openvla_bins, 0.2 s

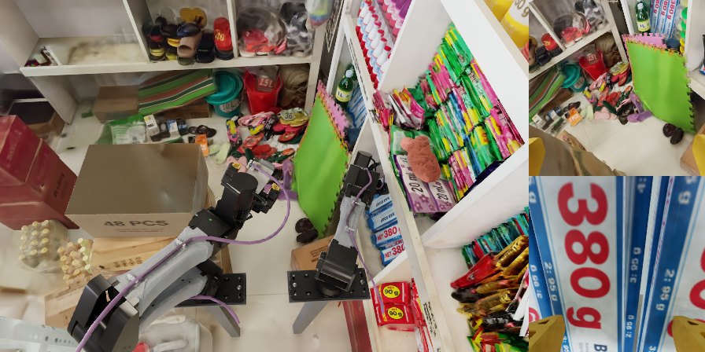R 513 15 1321, 91 8 40, 15 84 -51, 68. L -23 3 847, 27 -50 82, 87 49 2, 92. Camera 870, -1 -53 -85

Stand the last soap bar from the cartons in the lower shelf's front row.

102 129 118 128 127 126 190 128 128 128 128 128 128 255
